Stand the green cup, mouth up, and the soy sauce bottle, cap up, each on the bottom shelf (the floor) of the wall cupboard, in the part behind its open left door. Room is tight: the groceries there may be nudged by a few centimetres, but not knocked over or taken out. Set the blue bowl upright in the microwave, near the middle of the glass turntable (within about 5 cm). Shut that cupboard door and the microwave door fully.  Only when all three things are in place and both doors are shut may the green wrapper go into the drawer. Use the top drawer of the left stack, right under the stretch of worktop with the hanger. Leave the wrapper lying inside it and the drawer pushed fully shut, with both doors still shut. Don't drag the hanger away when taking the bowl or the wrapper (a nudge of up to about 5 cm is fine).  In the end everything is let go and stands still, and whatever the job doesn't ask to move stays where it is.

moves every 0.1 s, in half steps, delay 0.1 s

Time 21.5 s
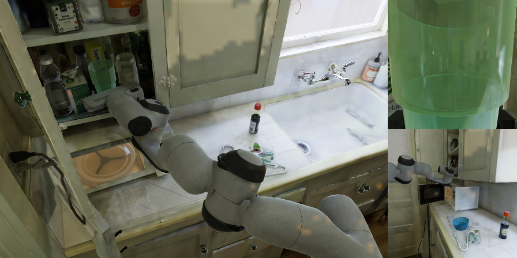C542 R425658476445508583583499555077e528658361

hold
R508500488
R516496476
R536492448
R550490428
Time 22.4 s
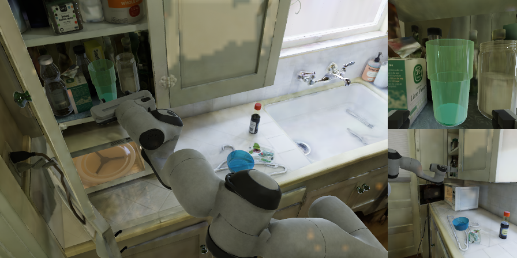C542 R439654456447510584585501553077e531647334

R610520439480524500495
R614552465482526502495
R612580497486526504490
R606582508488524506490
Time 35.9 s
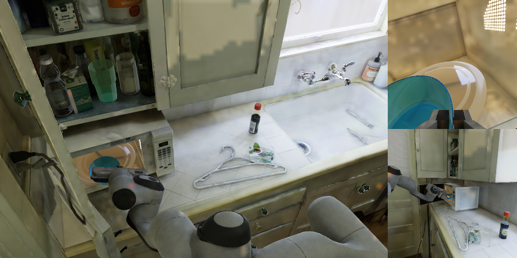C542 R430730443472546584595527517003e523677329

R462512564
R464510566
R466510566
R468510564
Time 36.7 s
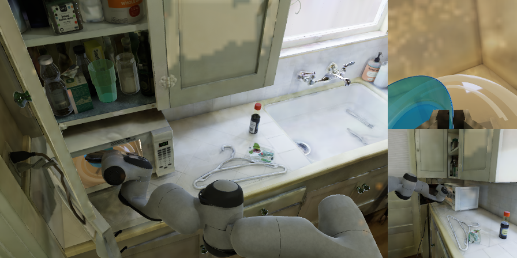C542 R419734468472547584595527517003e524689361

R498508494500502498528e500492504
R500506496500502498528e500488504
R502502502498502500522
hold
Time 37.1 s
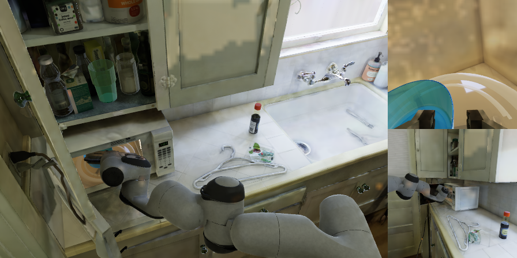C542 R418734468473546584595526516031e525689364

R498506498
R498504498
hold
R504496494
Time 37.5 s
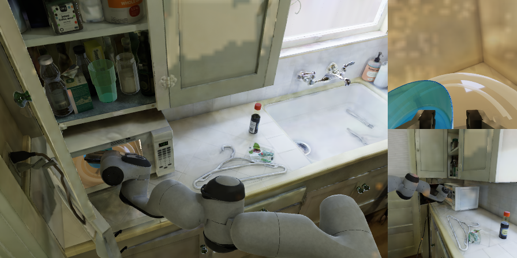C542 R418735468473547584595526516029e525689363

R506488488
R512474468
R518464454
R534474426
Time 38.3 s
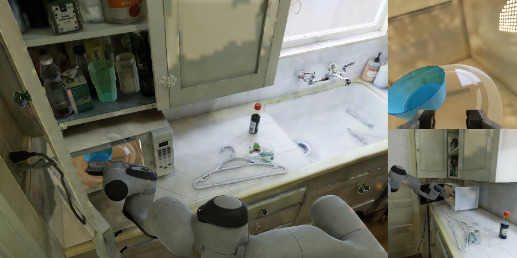C542 R428728446475549584596525515029e523672334

R610462433484520478500
R626462451486526478540e546402430
R630466467494528482540
R636478483504530486534
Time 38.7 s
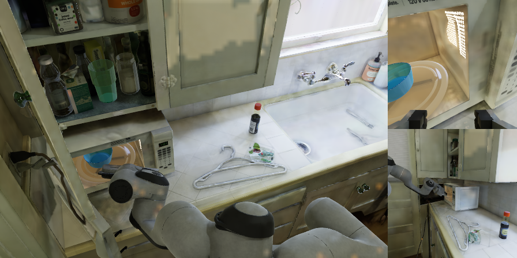C542 R450721434495559581599512497055e530655317

R634482483506530488513
R634478487508530488500
R634478493508530488500
R632486513508528490500
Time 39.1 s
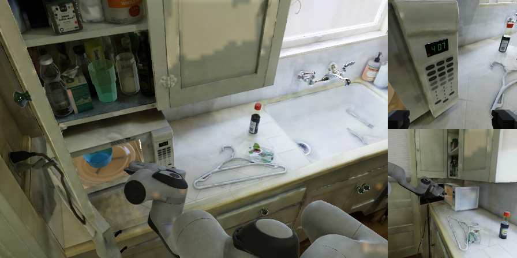C542 R479717432519555581597503475077e537651306

R630492525508528492500
R624498547506524494500
R616500557506522494500
R606508574504520496500
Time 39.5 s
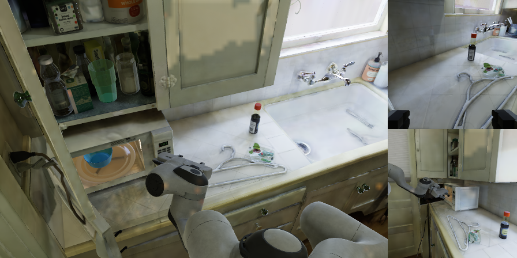C542 R503715437537550578591499458077e539652302

R600512584502518498500e468504560
R592518592500514500500e466502578
R588520594500512500500
R580524596500512500500
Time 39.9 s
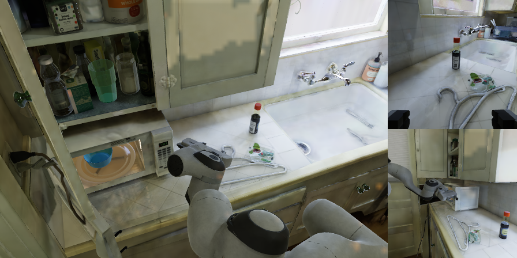C542 R528717457549548572583499444077e532653316

R574524600500512500500
R570524604500510502500
R570526606498510502500
R568528608498508502500
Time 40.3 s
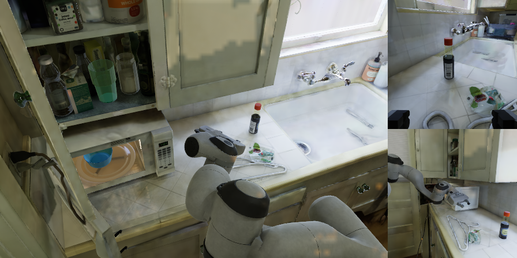C542 R542721476555549568578499437077e527656335

R564528608498508502500
R564528608498508502500
R564528608498510502500
R554526596498508502500
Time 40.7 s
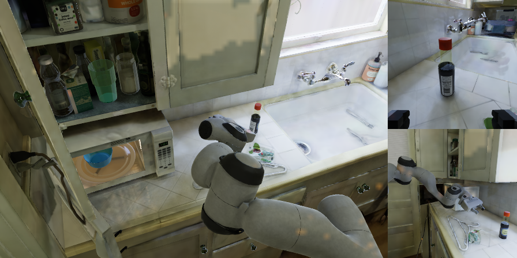C542 R560727501559551563573500431077e528660362

R548524584498506502500
R528514552
R516508532498504502500
R502506508
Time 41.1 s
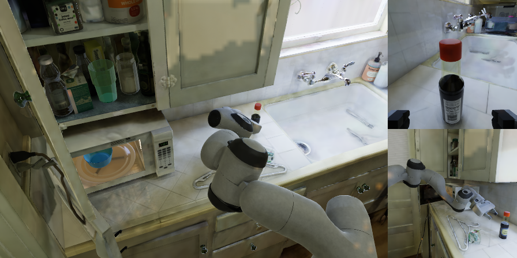C542 R569730516561552560570500429077e534665379

hold
hold
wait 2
R510508506
R518516514
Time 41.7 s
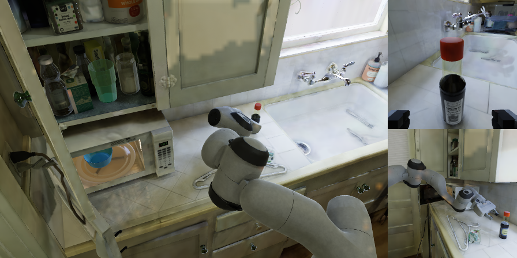C542 R570731517561553559569500428077e535665380

R532530530500500500493
R540538542502500500493
R538536540502500500494
R530528534
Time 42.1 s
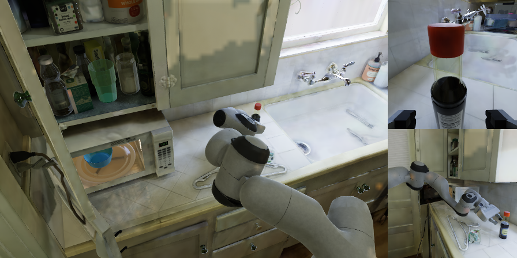C542 R577737523562552559569500427066e538670387

R518520524
R518518524
R514516518
R510510512
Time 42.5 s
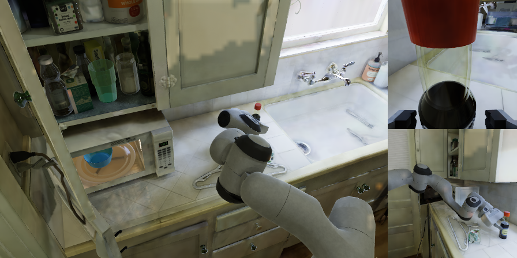C542 R582742528562552559569500427064e541674392

R500502504500500500493
R498500502500500500493
R500500502500500500486
R500500502500500500486
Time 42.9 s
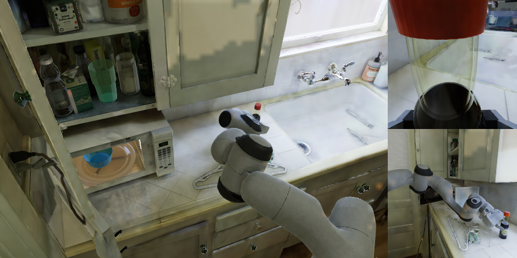C542 R583743529562552559569500428052e542675394

R500500502500500500486
R500500502500500500486
R500500502500500500493
R498488498500500500493
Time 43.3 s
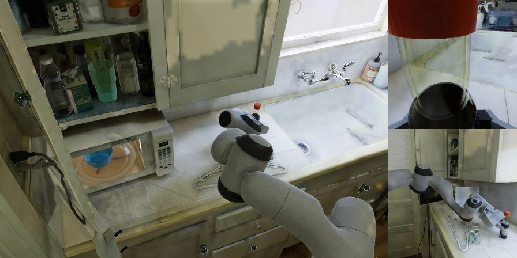C542 R583743529562552559569500428043e542675393

R494476496500500500493
R484448482
R476426468
R458432426
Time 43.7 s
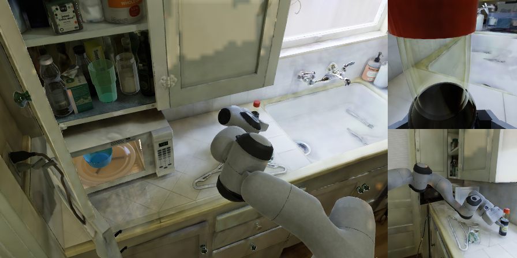C542 R581739528562552559569500428043e541672392

R444450396498498500490
R437464376
R439462380
R445462388500498498490
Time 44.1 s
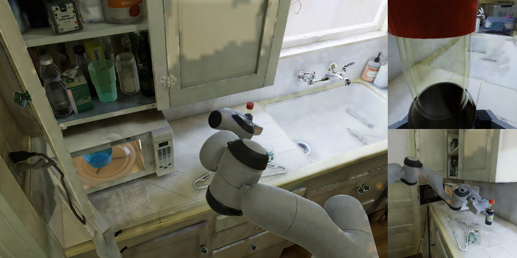C542 R568727507561553559570500429042e532660371

R443466388
R441466384500498500490
R439464384
R437458390500496500490
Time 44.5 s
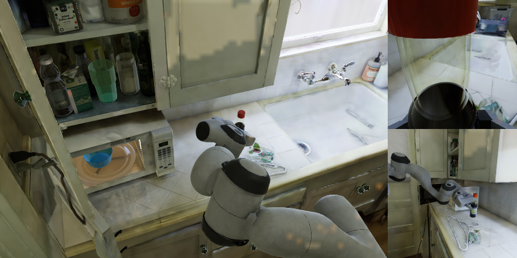C542 R554720484560553560571499430042e528653346

R436456396500494500490
R430452404500490500490
R426448410500488500490
R418440420500484500490
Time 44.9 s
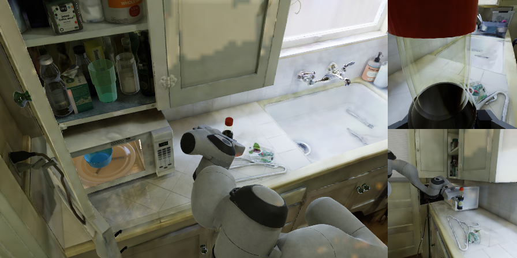C542 R538711463556553564576499435042e532647323

R416438428500482500490
R412432440500480500490
R410430450500478498490
R406426462500474500490
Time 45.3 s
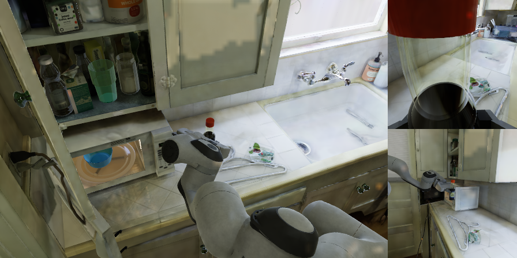C542 R518698448545552572585500447042e541642308

R406426468498472500490
R404422478498470500490
R402420484500470500490
R402420494500468500490
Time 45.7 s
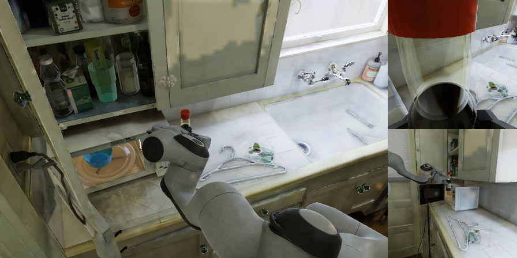C542 R496682442528553580594500467042e546637305

R402422498500466500490
R400420504500464500490
R398420508500464500490
R398422510500466500490
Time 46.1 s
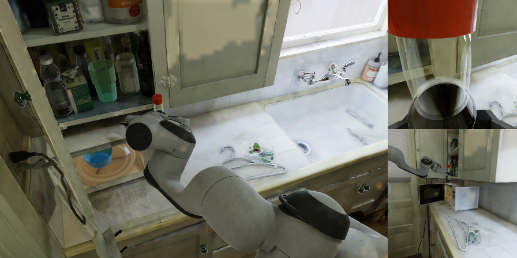C542 R475665441506552585600500493042e549631311

R398420510500466500490
R410430508500470500490
R422440506500474500490
R448464506500482500490
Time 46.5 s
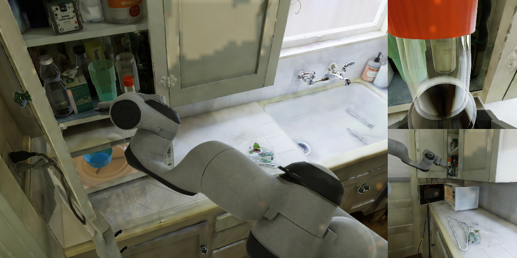C542 R456650442487552584599500515042e549626321

R466476504500488500490
R488492502
R496496500
hold
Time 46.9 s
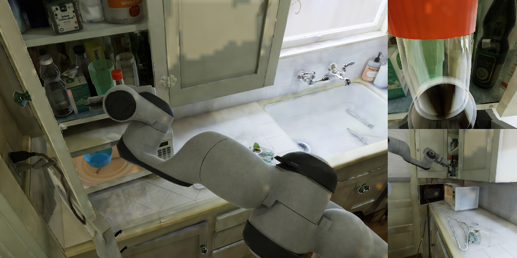C542 R448645443480552583597499524042e548625327

hold
hold
R498500510
R496504520
R492506544
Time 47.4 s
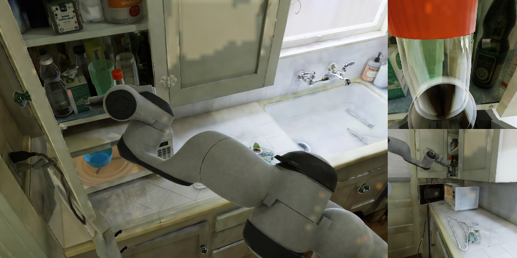C542 R448645444480552583597500524042e548625328

R488508560
R484510568
R482512566
R480512564
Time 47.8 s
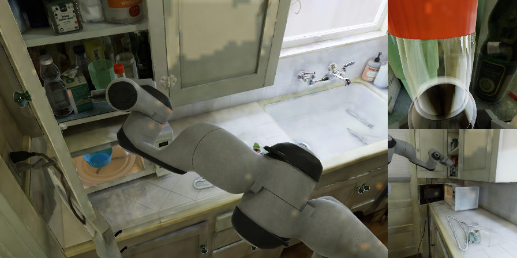C542 R447647454480552583597500524042e545627336

R482512566
R486516552
R490520532
R492516508
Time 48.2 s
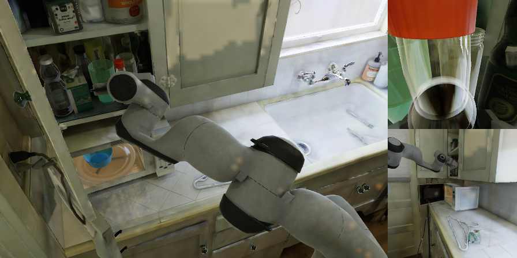C542 R445651468480552583597499524043e540633347

R496510500
R498504500500500502515
R500502500500500502515
R500502500500500500513
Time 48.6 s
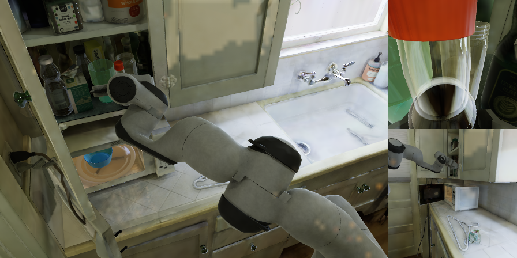C542 R444652468479552583597500524051e539634348

R502504500
R500506500
R500506500
R500504500
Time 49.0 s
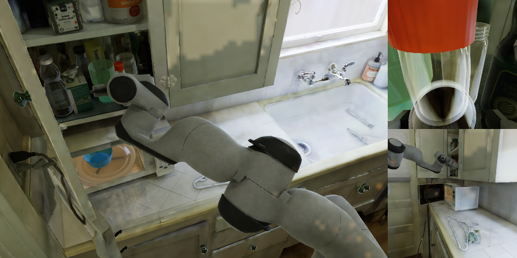C542 R444652469479552583597500524056e539634348

hold
hold
R504498486
R506494472
R514482438500496498500
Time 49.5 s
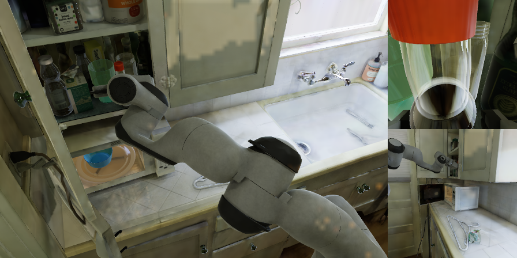C542 R444652467479552583597500524056e540633346

R520474416500492494500
R518468412500474480500
R510466422500456468500
R506466442500450466500
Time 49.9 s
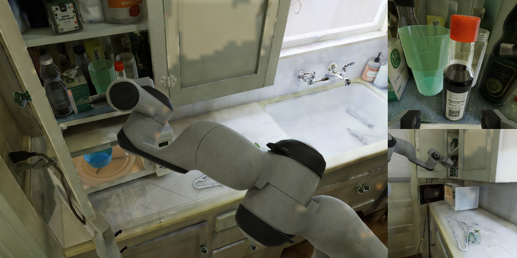C542 R446646450474555580592489538056e548624337

R502470450500450464500
R496474452500450464500
R496474452500452466500
R500478470500466476500
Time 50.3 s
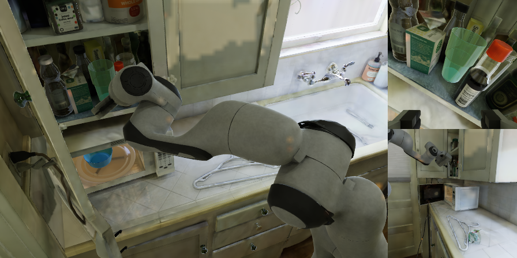C542 R446640439461563567565467568056e561614340

R500486482500480486500
R496498492500492494500
R498500496
hold
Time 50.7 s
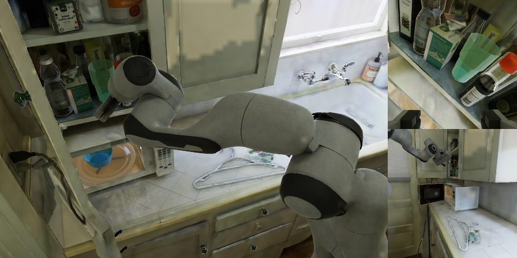C542 R446638435459567562552462576056e565611342

hold
hold
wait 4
R502502482506500496500
R504504466510498494500
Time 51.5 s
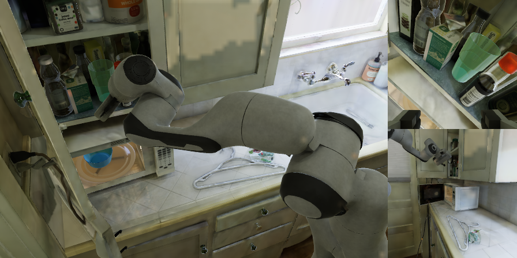C542 R446637435459567562552462576056e565611343

R510512422520498490500
R518516396528496484500
R521520372534496482500
R521518374534496480500
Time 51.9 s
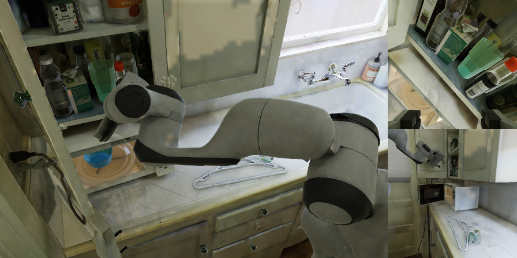C542 R447640418463560571544444570056e574608339

R523516376536494480500e572482594
R521520366538494480500e554490594
R521512362542492482500e532496558
R519516362540494482500
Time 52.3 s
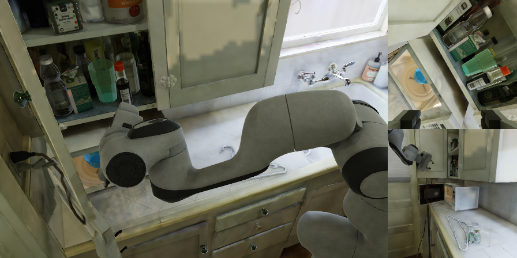C542 R451643391468545583530422554056e585605347

R515528376536496478500
R515520376536494480500
R503518376534494480500
R491520378534494482500
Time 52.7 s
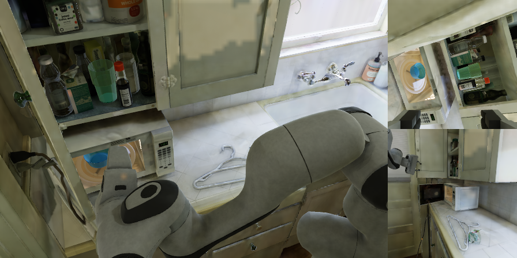C542 R454647363468525591514406531056e583605338

R453518390532496484500
R428514398526498484500
R398510454520498486500e418568394
R390510499514498490500e410568442
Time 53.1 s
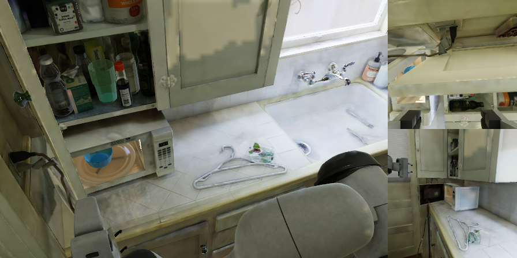C542 R444651340467508594502400509056e574612314

R414500554504498496500
R440496568
R470502548
R478502532
